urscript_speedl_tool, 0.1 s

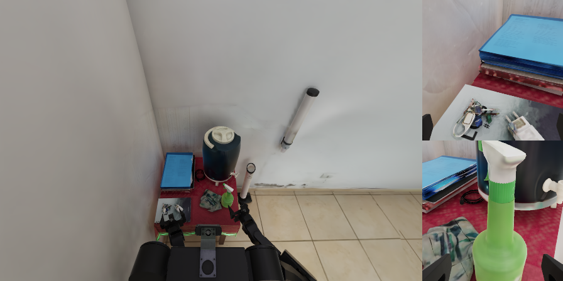R 183 1083 468, -44 17 88, 89 0 45, 75. L -210 1079 408, -36 22 91, 93 -1 37, 99. Camera 1228, 2 72 69, 100 -3 0

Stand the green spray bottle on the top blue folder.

speedl(in_tool([0.006, 0.030, 0.091, -0.03, 0.01, -0.03]), a=5) # right
rq_move(63) # right
speedl(in_tool([0.000, 0.000, 0.000, 0.01, -0.05, -0.02]), a=5) # left
rq_move(0) # left
